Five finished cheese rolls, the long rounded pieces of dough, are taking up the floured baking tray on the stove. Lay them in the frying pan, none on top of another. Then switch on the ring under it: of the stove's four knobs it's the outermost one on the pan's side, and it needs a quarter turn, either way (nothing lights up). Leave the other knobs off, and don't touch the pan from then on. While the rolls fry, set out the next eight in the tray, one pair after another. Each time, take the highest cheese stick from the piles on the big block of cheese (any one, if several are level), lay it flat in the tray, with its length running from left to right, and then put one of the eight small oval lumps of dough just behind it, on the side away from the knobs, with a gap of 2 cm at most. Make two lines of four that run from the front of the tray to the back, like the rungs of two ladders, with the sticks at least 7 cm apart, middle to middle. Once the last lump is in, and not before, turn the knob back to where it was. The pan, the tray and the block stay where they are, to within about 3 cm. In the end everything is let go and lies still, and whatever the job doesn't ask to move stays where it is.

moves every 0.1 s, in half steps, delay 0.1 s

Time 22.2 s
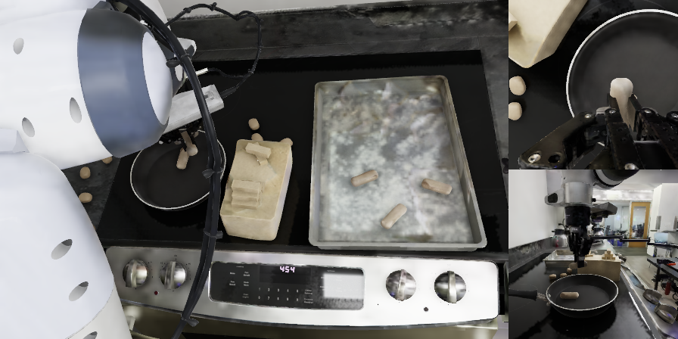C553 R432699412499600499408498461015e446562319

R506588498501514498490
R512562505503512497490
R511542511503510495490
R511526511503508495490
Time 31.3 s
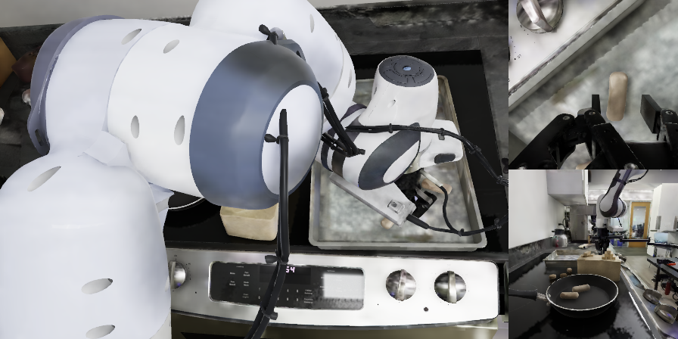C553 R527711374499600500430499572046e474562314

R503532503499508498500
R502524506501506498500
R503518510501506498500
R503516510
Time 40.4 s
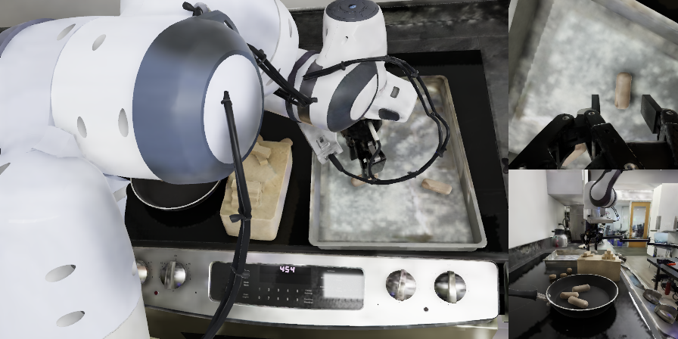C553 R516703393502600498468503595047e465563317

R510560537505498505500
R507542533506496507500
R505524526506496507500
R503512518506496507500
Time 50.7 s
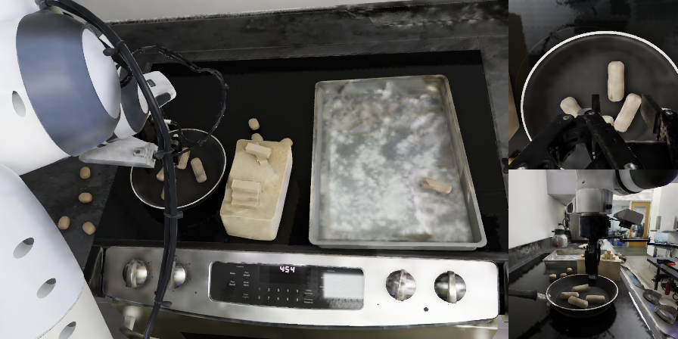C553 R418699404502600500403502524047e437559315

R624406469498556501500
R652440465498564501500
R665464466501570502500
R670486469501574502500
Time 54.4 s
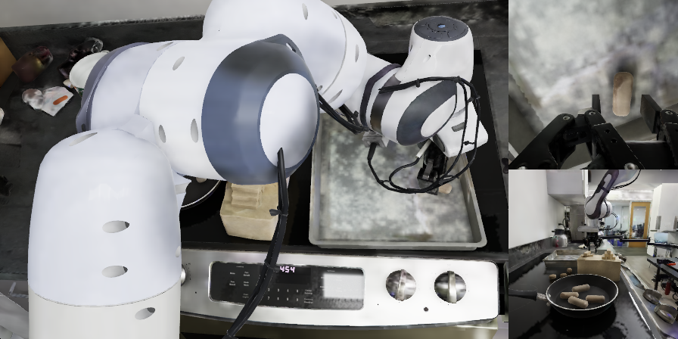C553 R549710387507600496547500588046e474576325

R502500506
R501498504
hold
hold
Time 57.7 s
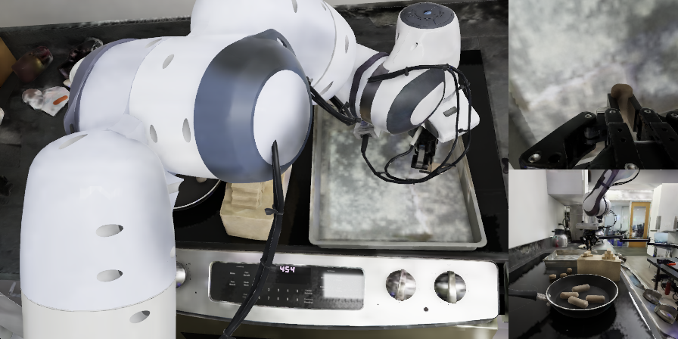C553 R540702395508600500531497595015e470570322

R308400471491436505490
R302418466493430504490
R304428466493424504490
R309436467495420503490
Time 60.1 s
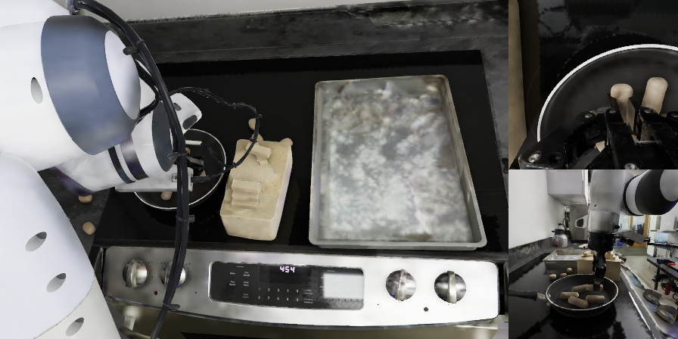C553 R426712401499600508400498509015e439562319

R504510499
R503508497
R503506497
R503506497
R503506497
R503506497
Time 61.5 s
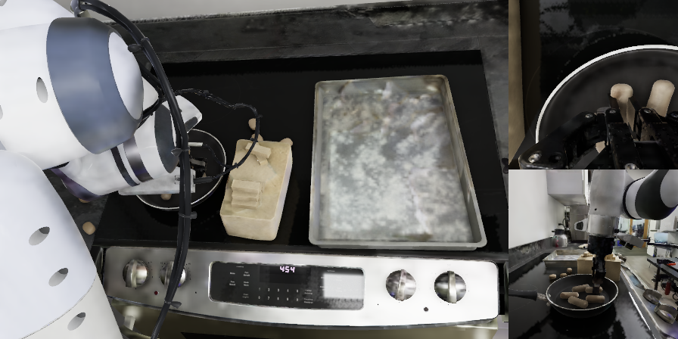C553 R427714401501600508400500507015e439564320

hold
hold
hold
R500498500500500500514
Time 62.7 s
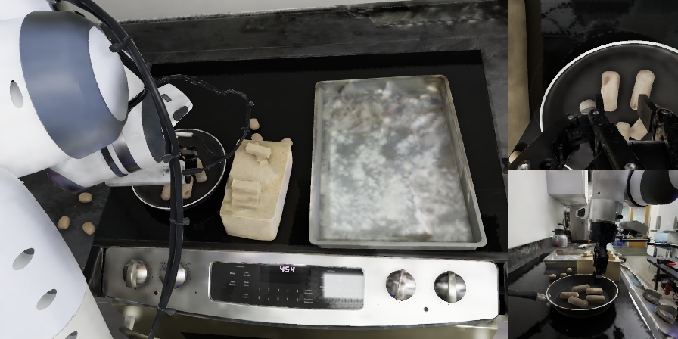C553 R423702397501600509400500509040e438556311

R424480324486504502500
R423506320486506502500
R427520329488506501500
R439520359492506502500
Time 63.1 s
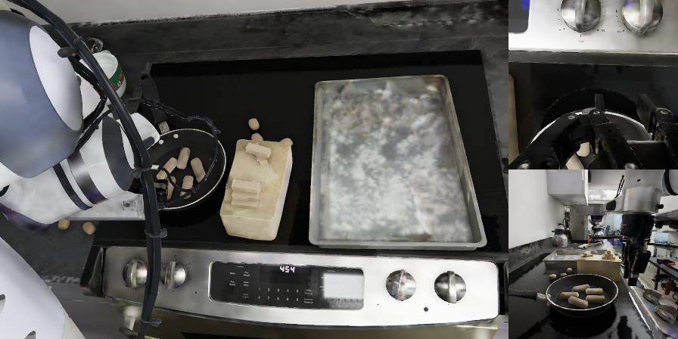C553 R412701376501600503401500511039e436550302

R450518385494504502500
R466512420
R475510445
R483512467
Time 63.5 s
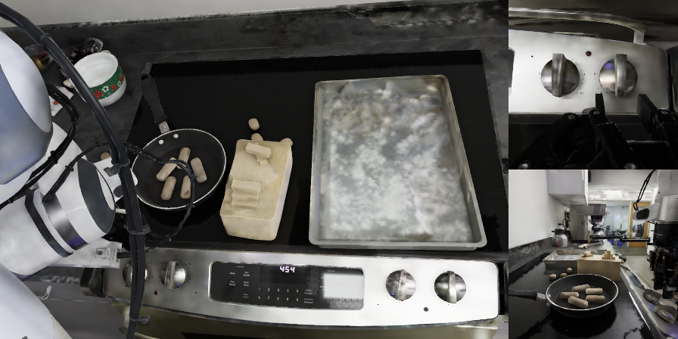C553 R404706359501600500401501512039e433548299

R488518480
R493518489
R495522495
R498514492
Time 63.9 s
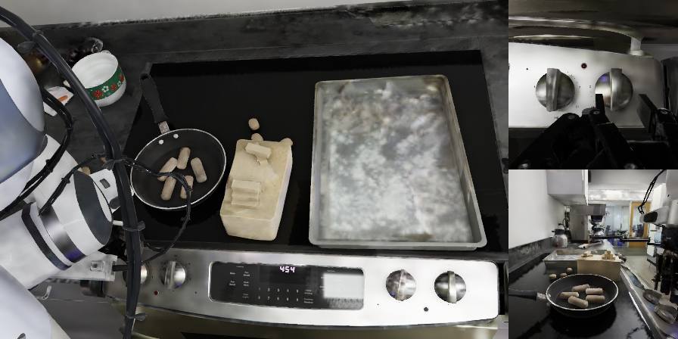C553 R402708356500600500401500513039e431549299

R499506490
R499502490
R498500492
R498500494
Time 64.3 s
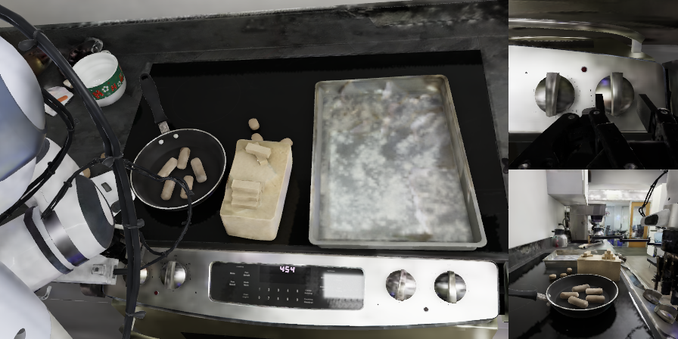C553 R402709355500600500401500513039e431549300

R499498496
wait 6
R498508501
R497520503
R497530503
R497540503
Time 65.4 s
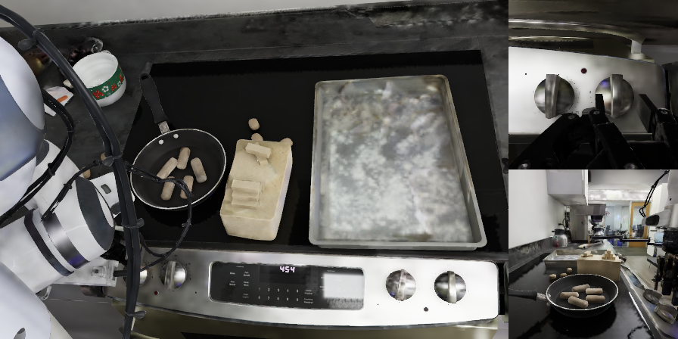C553 R402709355500600500401500513039e431550300

R499544502
R499542504
R498532507
R499524511
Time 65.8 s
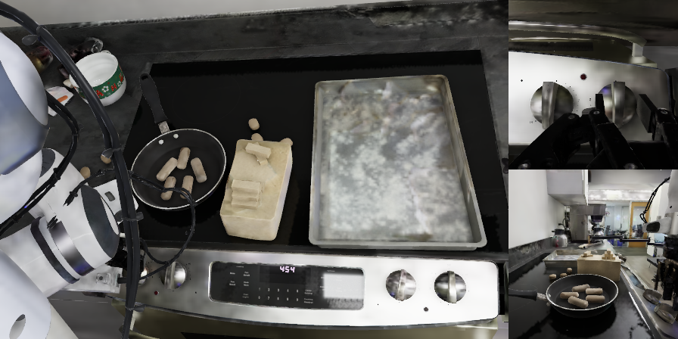C553 R402714354500600500401500513039e430551303

R497516513
R498512515
R498512515499500498460
R498512515499500498460
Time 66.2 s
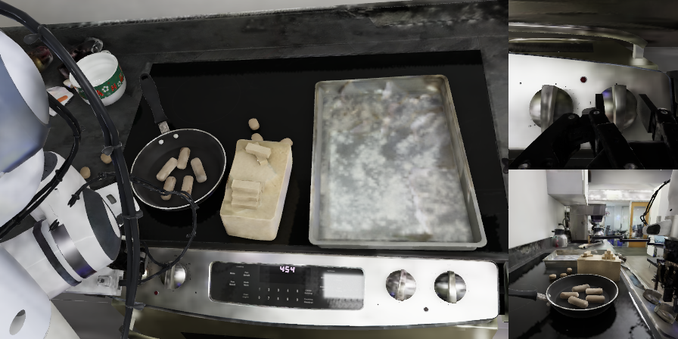C553 R402714354500600500401500513037e429552304

R499512513499500498463
R500510508499500498473
R501506504500500500482
R498498501500500500486
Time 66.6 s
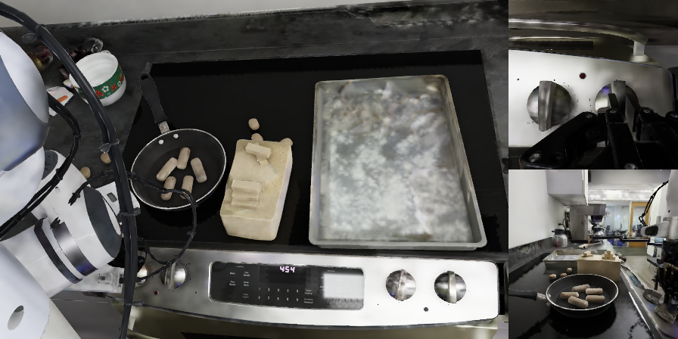C553 R402715355500600500401500513014e428553304

R498498501498486492486
R498500501498472484486
R498500501495452474490
R498500501493440467490
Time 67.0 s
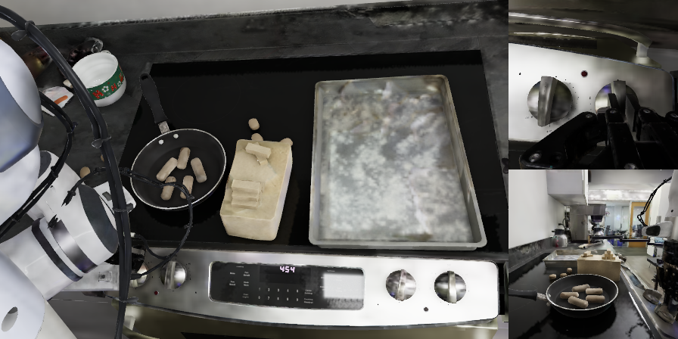C553 R402715355506600500400506501014e426553303

R498500501493426458490
R498500501492416455490
R498500501491408451490
R498500499490402447490
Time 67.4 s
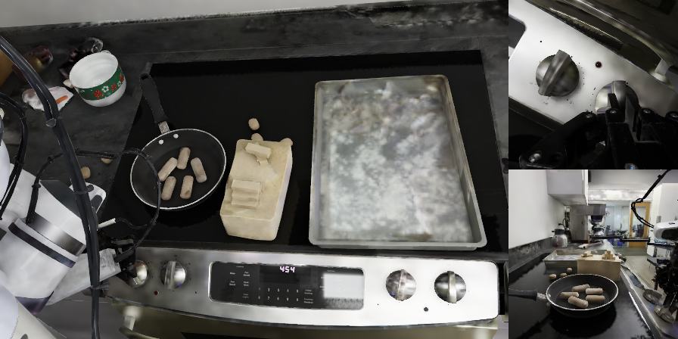C553 R402715355527596504411526462014e418554301

R498500499490400447490
R498500499490402447490
R498500499490408449490
R496500499491414453490
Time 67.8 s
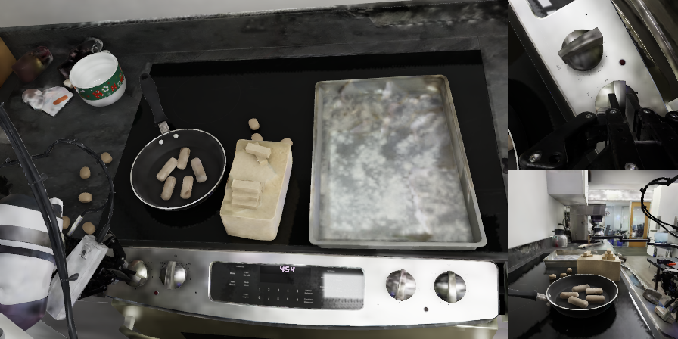C553 R403715355546587520450544426014e410557298

R496500499491428459490
R496500499491440465490
R496500499492460477490
R496500499492476488490
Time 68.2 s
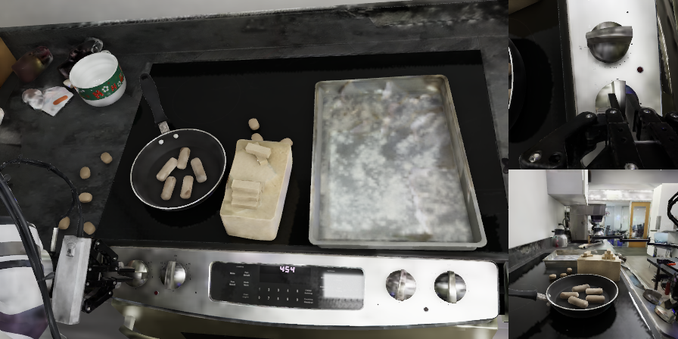C553 R403715355552579534481549415014e405559295

R496500499494488493490
R496500499495492495490
R496500499495492497490
R496500499495494497490
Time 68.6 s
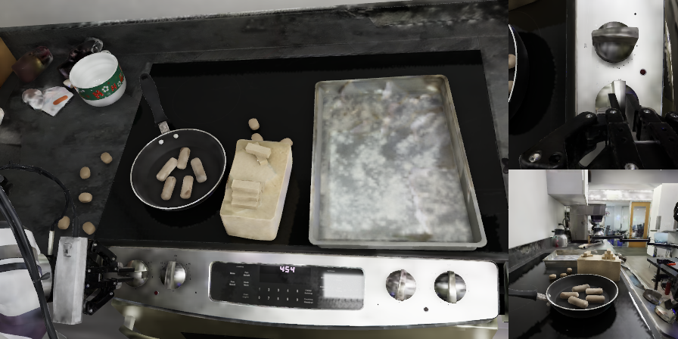C553 R403715355552577536488548413014e404559295

R496500499495494497490
R496500499
R496500499
hold
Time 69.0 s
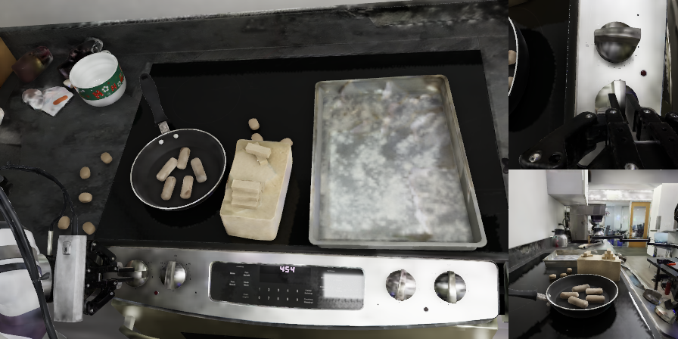C553 R403715355552577536491547412014e404559295

hold
hold
R496500499501502502522
R496500499501502502522
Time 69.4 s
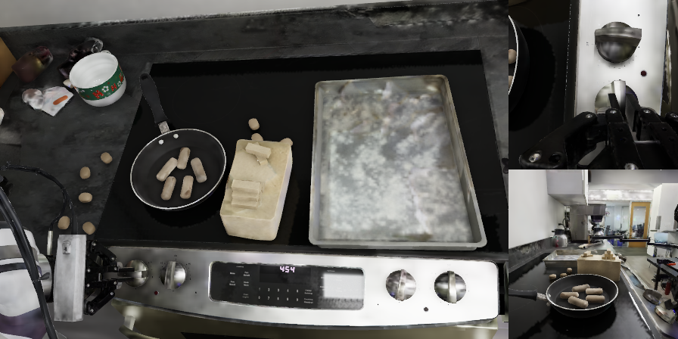C553 R403715355552577536491547412014e404559295

R495498497501502502522
R503500495500504500514
R503486487500504500505
R495472481
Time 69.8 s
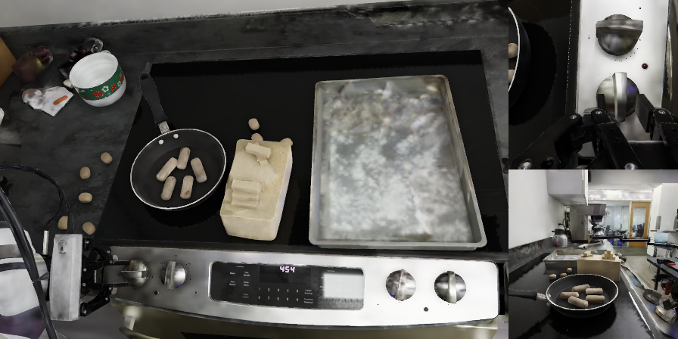C553 R401715356552578536491547412036e404559294

R502448483498502501500
R513422488
R558400509492502510505
R601386520489502520505
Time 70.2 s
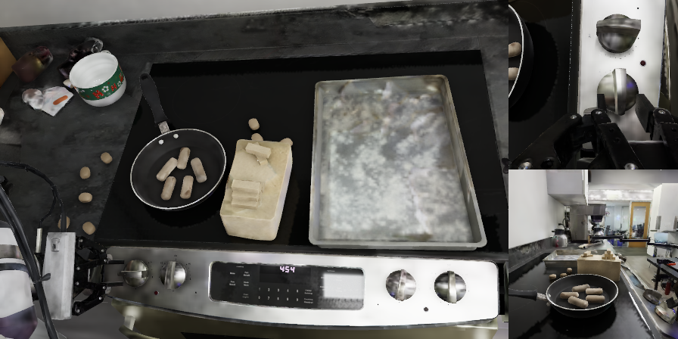C553 R399709356551578536491546412037e410555293

R646384533479502530500
R666386538474502542500
R670392537472500549500
R662396533470500551500
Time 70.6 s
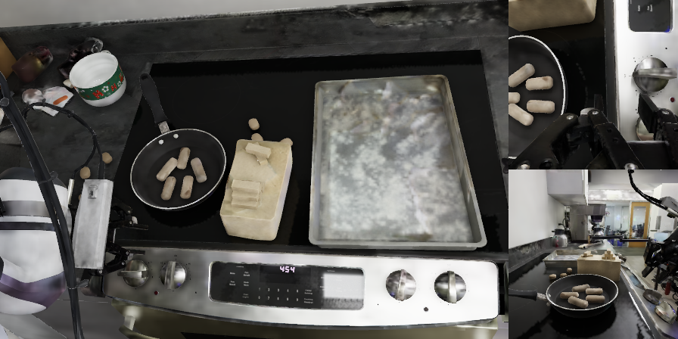C553 R421695367540588525483534407041e428546289

R651400530471500553500
R633410526474498549500
R596432518480496541500e570480446
R601438522481496538500
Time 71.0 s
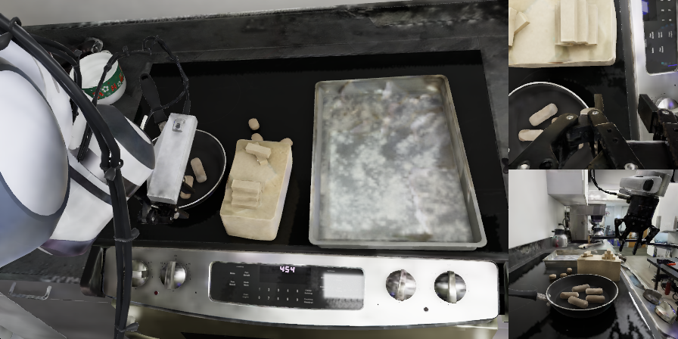C553 R441683373520597512476516404041e444540283

R612440530482498534500
R601454531484498525500
R587466530486498518500
R562492523489498513500
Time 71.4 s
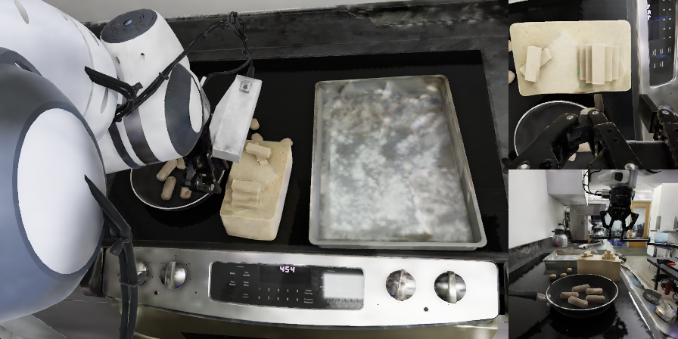C553 R457675379504600504475505403041e449540282

R547516521492498508500
R531538514493498504500
R522550511492500502500
R516546506494500500500
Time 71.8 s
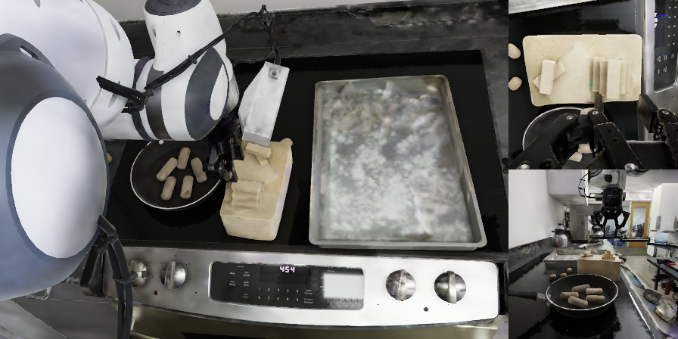C553 R461676381500600502476502403041e448541286

R514536505
R512518499
R511504495
R511498495
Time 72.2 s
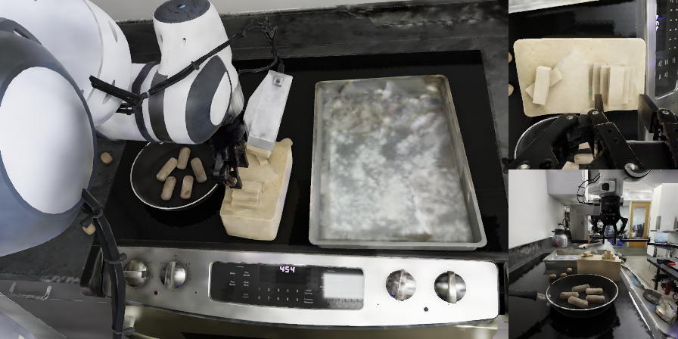C553 R462682381501600499476499403041e445543291

R511496495
R511496495
R511496495
R509496495
R509496495
R507496496
R505496495
R500498494
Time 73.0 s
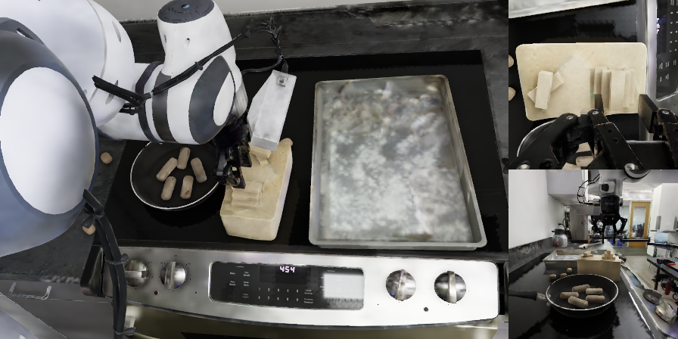C553 R464681382501600499475499403041e445543291

R496498493
R496500493
R497500495
hold
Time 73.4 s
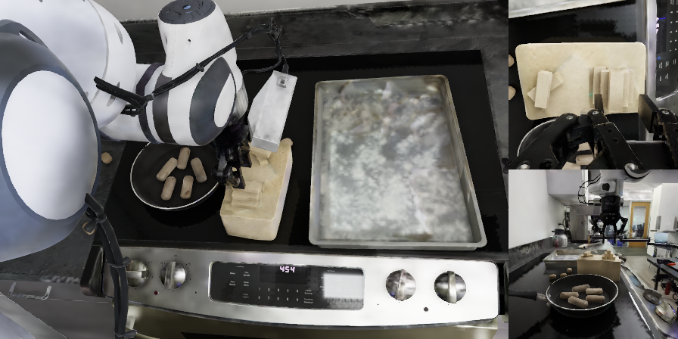C553 R463681381500600500475500403041e445543291

hold
hold
hold
hold
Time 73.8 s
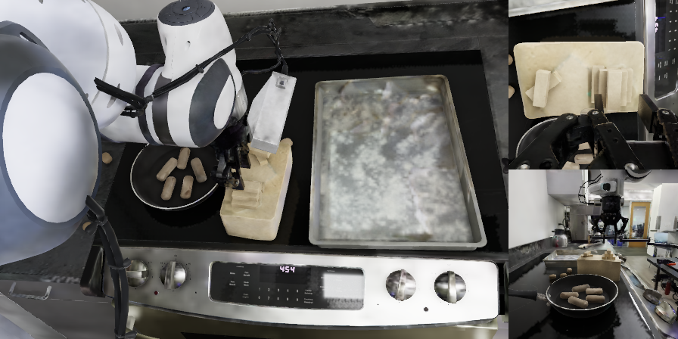C553 R463681381500600500476500403041e446542290

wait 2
R503512503
R505526505
R505538505
R505550505
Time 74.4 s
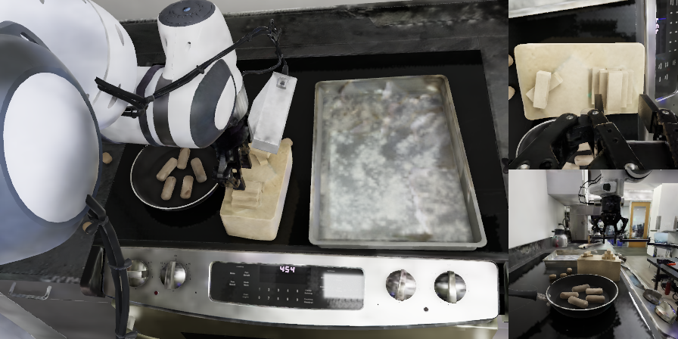C553 R464682381500600500476500403041e445543291

R502550506
R502546506
R500534508
R500524508
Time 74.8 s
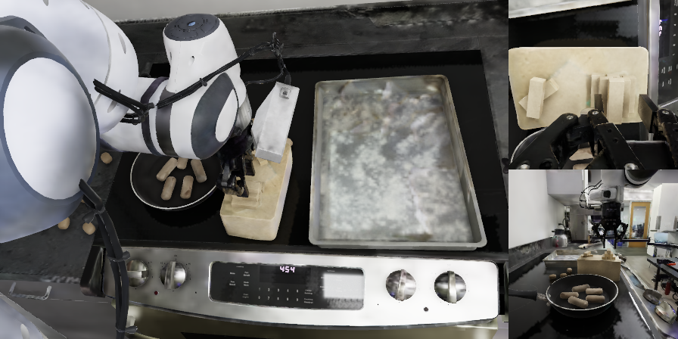C553 R464687380501600500476500403041e444544294

R501514510
R499510511
R499510511
R499510511
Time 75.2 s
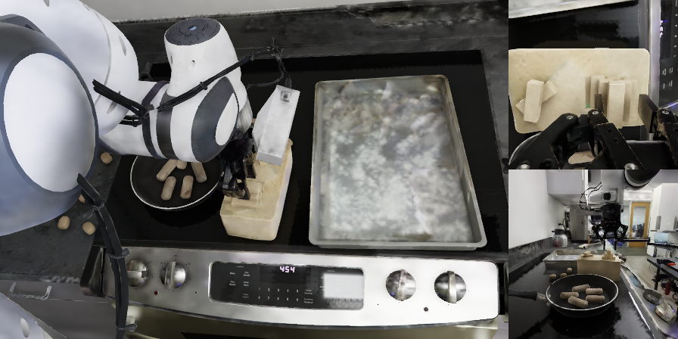C553 R464688380501600500476500403041e443545295

R501510510500502500460
R501508510498502501460
R500504508500502500461
R500502506500500500471
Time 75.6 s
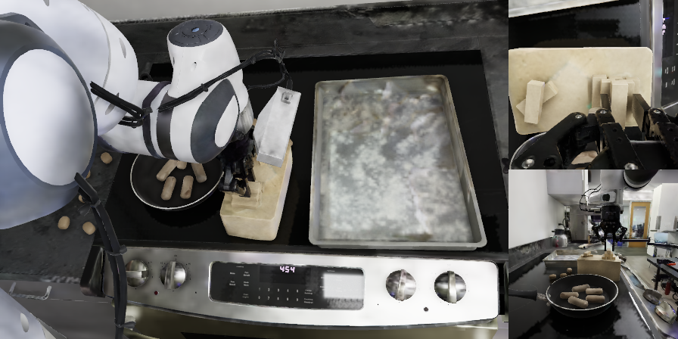C553 R464689381500600500475500403024e443545296

R501498502498500501480
R500496500498500501484
R501482496498500501484
R500468494498500501484
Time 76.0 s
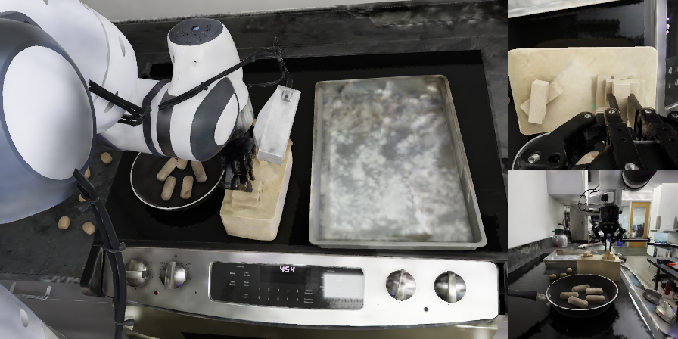C553 R464689382500600500475500403016e442546297

R525460487
R549454481498498501490
R592470471498496501490
R624488462498492501490
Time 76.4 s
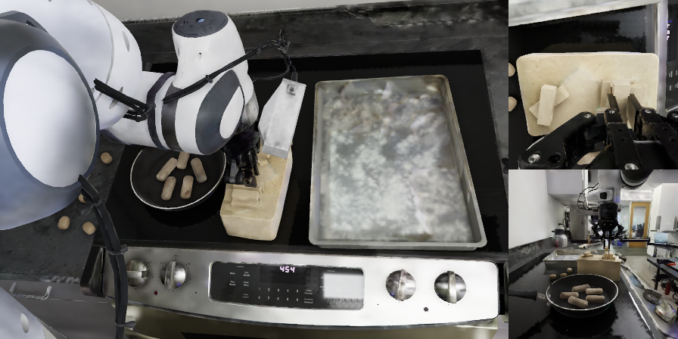C553 R468687383501600501475501403016e444545296

R648514458496488501490
R656532456496484501490
R649554462496484501490
R640568473498484501490
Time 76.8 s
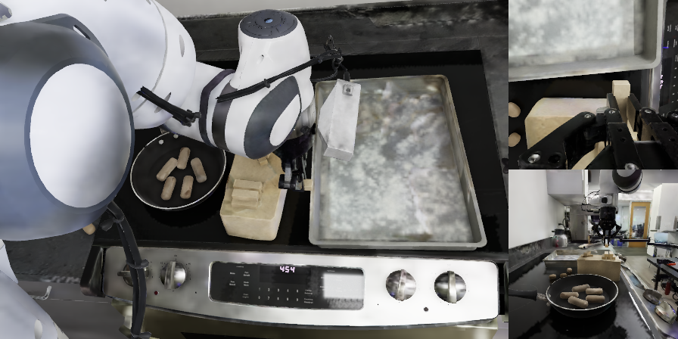C553 R493689376500600500482500402016e450547299

R612576486498486499490
R592578494499488498490
R565578501499490498490
R549576503499492498490
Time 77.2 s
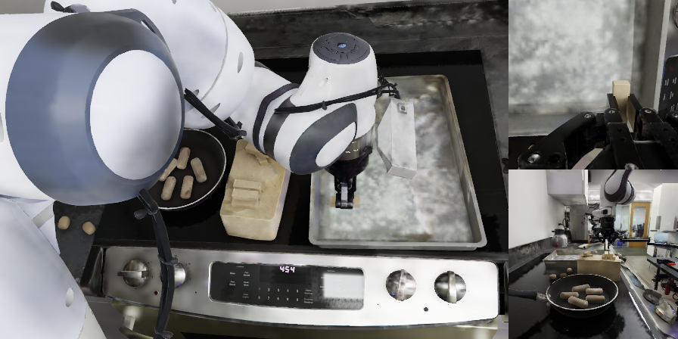C553 R509700372499600499487499401016e455553309

R533570508501494498490
R524566512501494498490
R516552514
R510540516
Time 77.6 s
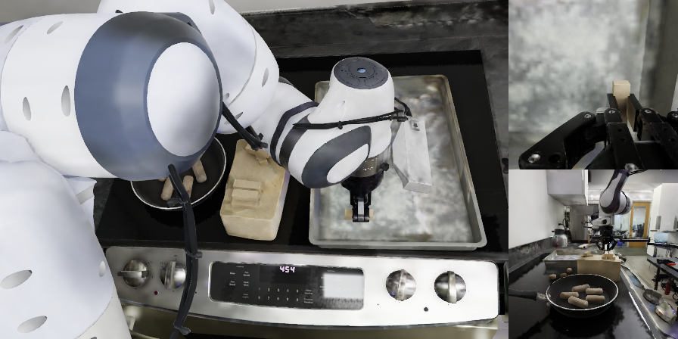C553 R513709372499600499490499401016e458559315

R508526514
R506516513e515510508
R505506505e512502499
R503498497
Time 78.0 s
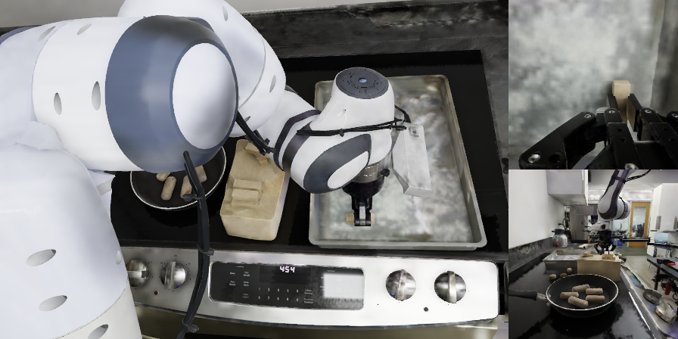C553 R513715374499600499491499400016e460563319

R505494495
R503492495
R501492496
R501492496
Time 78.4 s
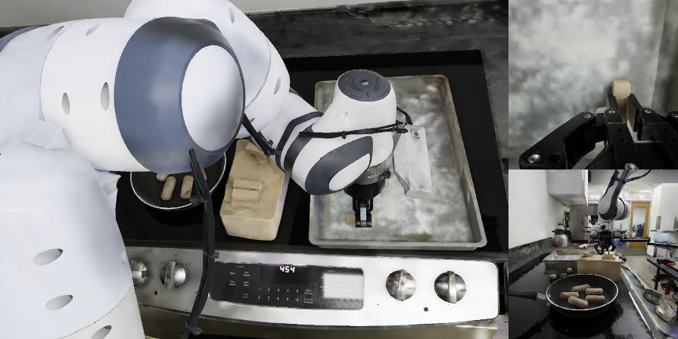C553 R513715374499600499490499400016e461563319

R501492496
R501492496
R500492494
R498492492
R498492492
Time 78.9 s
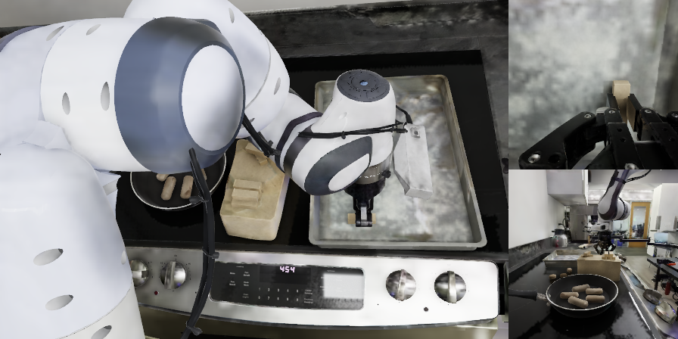C553 R514715374500600500490500400016e461563319

R497492495
R497492497
R498494499
R498496499
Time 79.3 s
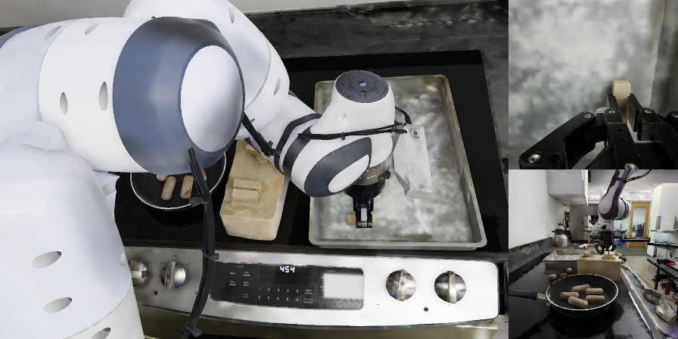C553 R514714373500600500491500400016e461563318

hold
hold
hold
hold
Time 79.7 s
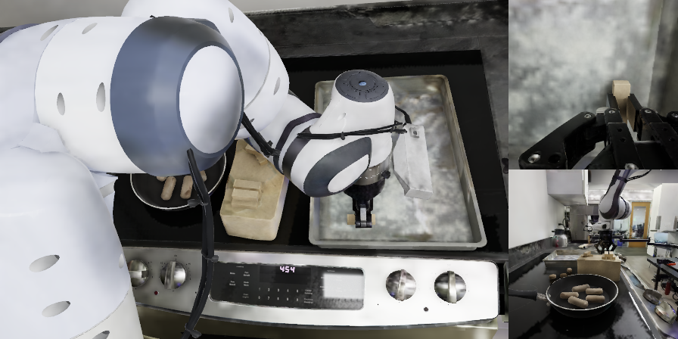C553 R513714373500600500491500400016e461562318

R501502502500502500514
R501500502500502500513
R501482502500502500513
R501466502500502500506
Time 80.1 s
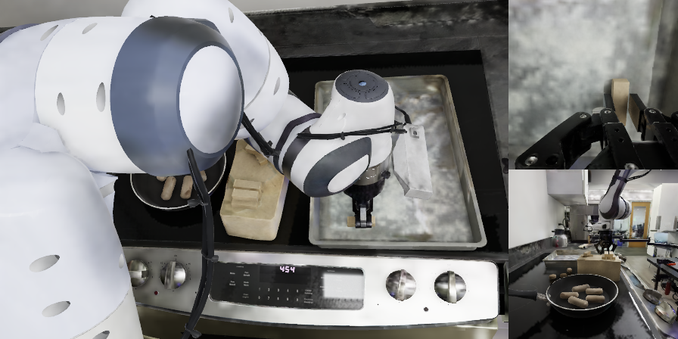C553 R513714373500600500491500400029e460561317

R493422512500510500518
R482386519498518501518
R451366548499532502515
R423362575499544502506
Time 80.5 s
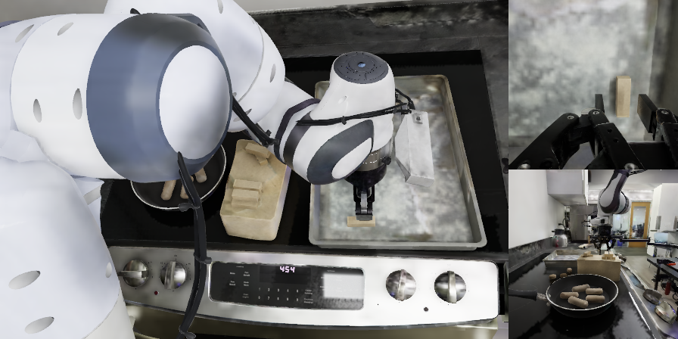C553 R514704376501600500486501401044e459558314

R397390602499554502500
R388418623497560503500
R389452635494566502500
R394476645494570500500
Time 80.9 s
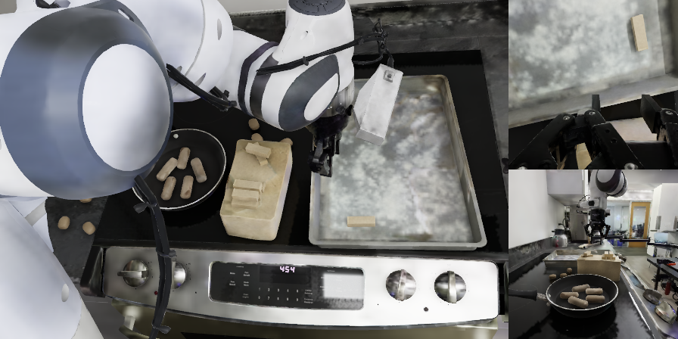C553 R496686393498600503457502410046e450553308

R402498651493572498500e445568579
R401514657493574496500e444586592
R401534661493572498500
R397548664493570498500
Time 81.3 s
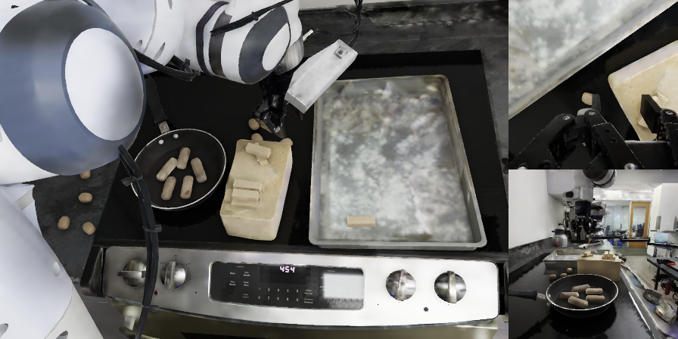C553 R481683413499600502427501432046e444559315

R404566650494560500500
R413578637496552499500
R430586610496540499500
R443590590496532499500
